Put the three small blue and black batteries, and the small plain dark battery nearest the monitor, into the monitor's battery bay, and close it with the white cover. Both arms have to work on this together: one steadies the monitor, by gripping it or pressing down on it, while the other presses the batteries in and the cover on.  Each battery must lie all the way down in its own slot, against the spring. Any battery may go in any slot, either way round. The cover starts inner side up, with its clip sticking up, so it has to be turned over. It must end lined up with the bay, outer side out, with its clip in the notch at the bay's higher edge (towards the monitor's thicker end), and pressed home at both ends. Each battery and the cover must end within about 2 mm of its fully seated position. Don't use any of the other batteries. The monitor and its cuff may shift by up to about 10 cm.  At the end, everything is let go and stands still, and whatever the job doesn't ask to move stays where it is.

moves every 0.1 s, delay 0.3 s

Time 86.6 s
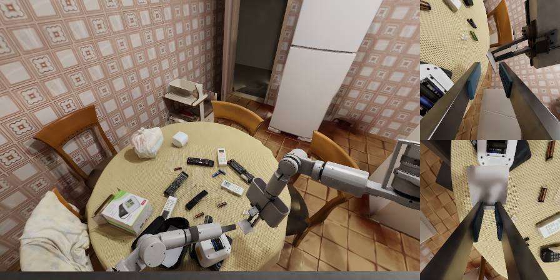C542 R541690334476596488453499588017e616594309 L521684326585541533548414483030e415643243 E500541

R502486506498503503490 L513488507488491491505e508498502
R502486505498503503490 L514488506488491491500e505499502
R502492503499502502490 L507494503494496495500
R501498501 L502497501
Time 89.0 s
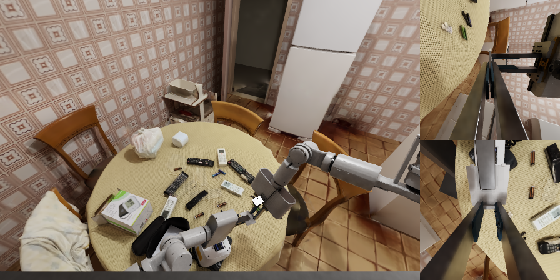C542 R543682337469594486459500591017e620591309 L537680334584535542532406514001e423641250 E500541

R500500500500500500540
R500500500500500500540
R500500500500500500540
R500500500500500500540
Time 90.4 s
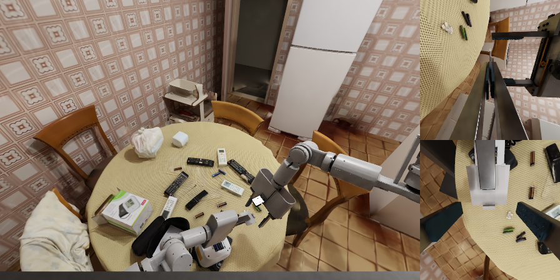C542 R543682337469594486459500591085e620591309 L537680334584534542534406508001e422641251 E500541

R498500499 L499500500525510513499
R498499499 L499499500522509511499
R497499499500499500500 L500499500529512515499
R497499499 L500500501527511514499
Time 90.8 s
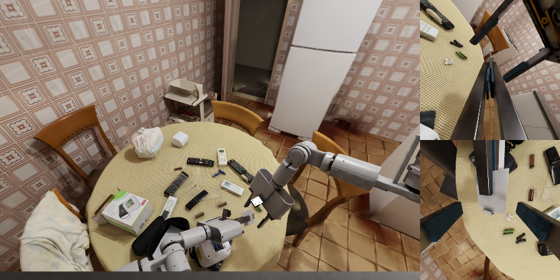C542 R541681336469594486458500591085e620591309 L537680334584534542553432450001e416641257 E500541

R498499499 L500500500525510512499
R498499498 L500500500525510512499
R498499499 L500500500523509512499
R498499499 L500500500519508510499
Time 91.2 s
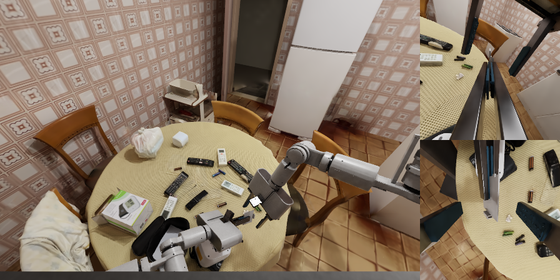C542 R540681336469594486458500591085e619591309 L537680334584535542553467422001e414640260 E500541

R498499499 L500500500519508509499
R498499499 L500499501521508510499
R498499499501499500500 L500500500521508511499
R498499499 L500500500522509511499
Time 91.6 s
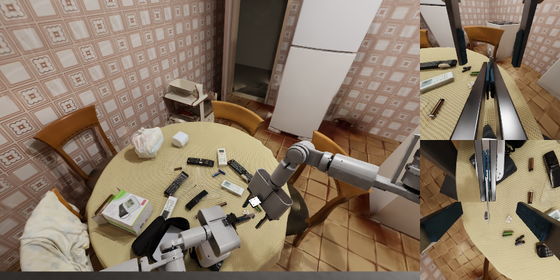C542 R539681335469594486458500591085e619591309 L537680334584534542544503410001e413640262 E500541

L500499500513505506499
R498500499 L500499500512505507499
R498500499 L500500500519508510499
R498499499 L500500501522509511499e500500500
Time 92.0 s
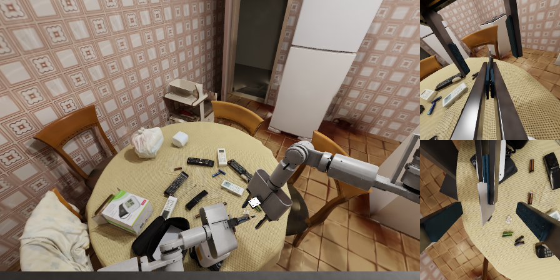C542 R539680335469594486457499590085e619591309 L537680334584534542530536412001e412640263 E500541

R498499499 L500500500521508511499
L500499500511504505499
L500499500522509511499
L500500500538515519499
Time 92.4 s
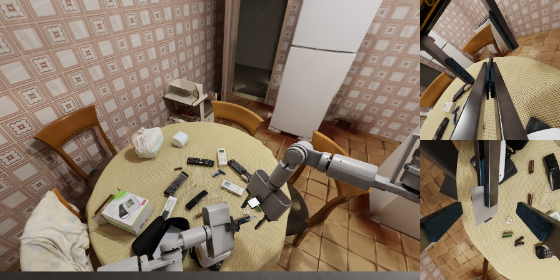C542 R538680334469594486457499590085e618591309 L537680334584535542513563423001e412639264 E500541

L500500500543518522499
L500500500543518522499
L499499501524510512499
L500500500505502502499
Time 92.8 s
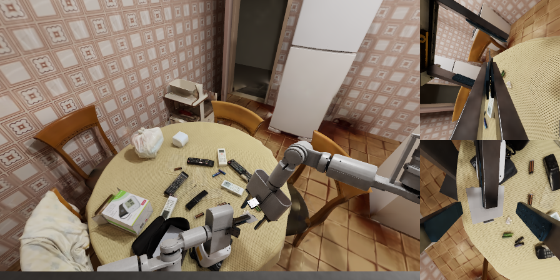C542 R538680334469594486457499590085e618591309 L537679334584534542486589456001e411639265 E500541

hold
hold
hold
hold
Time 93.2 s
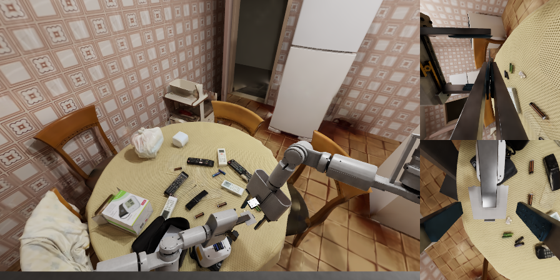C542 R538680334469594486457499590085e618591309 L537680334584534542469594486001e410639267 E500541

R500500500500498501479
R500500499501496501479
R500500499501497500471
R500500500500499500479
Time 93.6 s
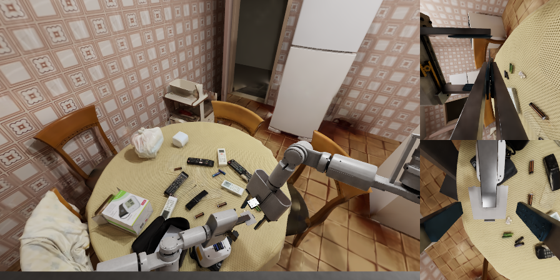C542 R538680334469594486456499590080e618591309 L537680334584534542469594486001e411639266 E500541

R500500500500500500488
R500500500500499500493
R500500500500499500494
R500500500500500500494
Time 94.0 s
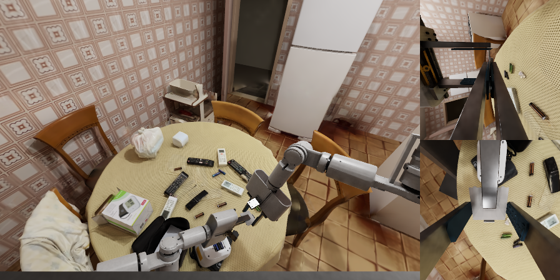C542 R537680334469594486454498589054e618591309 L537680334584534542469594486001e411639266 E500541

R500500500500500500504
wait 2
R500499500500500500490
L500500500500500500517
R500500501500500500504 L500499500500500500517
L500499500500500500510
R500500500500500500490
hold
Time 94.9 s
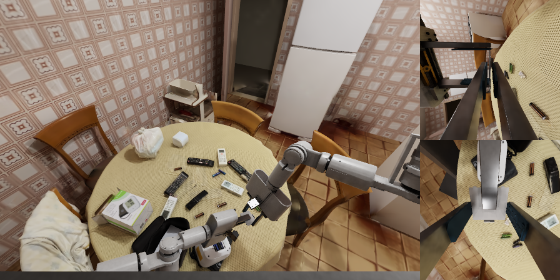C542 R537680334469594486454498589053e618591309 L537680334584534542469594486012e411639266 E500541

R500499500500500500504
L490493495
R500500500500500500490 L480486490
L476485489
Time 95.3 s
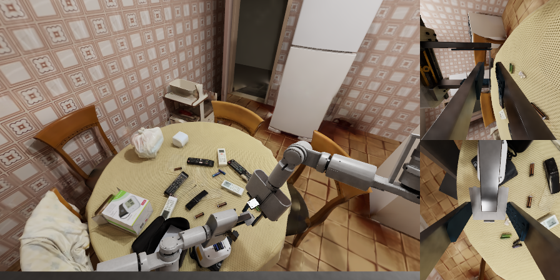C542 R537680334469594486454498589053e618591310 L537680334584534542469594486017e409639267 E500541

R500500500500500500504 L476484489
L486492494
R500499500500500500490 L496500497
hold
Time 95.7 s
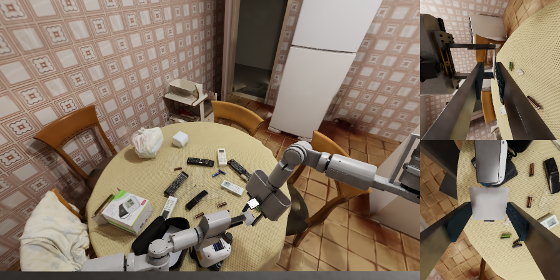C542 R537680334469594486454498589053e618591310 L530673330584533542469594487017e400638269 E500541

R500500500500500500504
R500500500494520497500 L499500500481492491492
R500500500487540494490 L500500500463485482492
R500500500486544494490 L501499500457483478486
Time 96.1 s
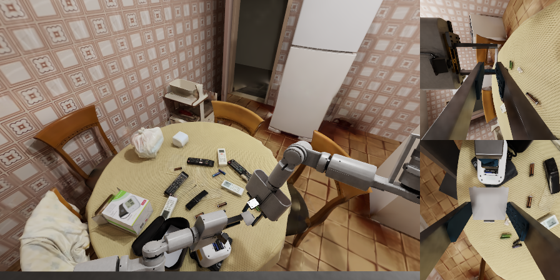C542 R537680334469594486454498589053e618591310 L527672329584534542469594486017e397639267 E500541

R500499500486544494504 L500500499456482478489
R500499500486544494500 L500500499457482478500e514507475
R500500500486544493500 L500500499457483478500e516506474
R500500500485544493500 L501500499456483478500
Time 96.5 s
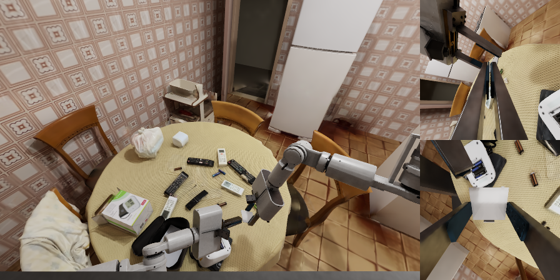C542 R537680335469594486509517598053e618591310 L527673329584534542500577437001e399641262 E500541

R500500500486544494500 L501499499456482478500
R500500500486544494500 L501499499475490487500
R500499500486544493500 L501500499494498497500
R500499500485545493500
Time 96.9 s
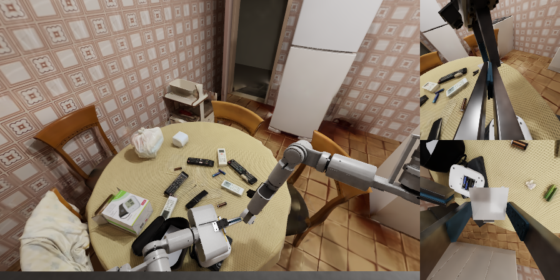C542 R537680335469594486570532564053e618592309 L527672329584534542538517409000e405643253 E500541

R500500500486544494500
R500500500486544494500
R500500500486544493500
R500500500485545493500
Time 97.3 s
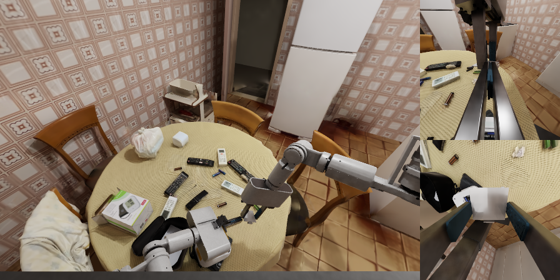C542 R537680335469594486595531497053e618592309 L528672329584534542544502410000e407643250 E500541

R500499500486544494500
R500499499492524497500
R499500499498504499500
hold
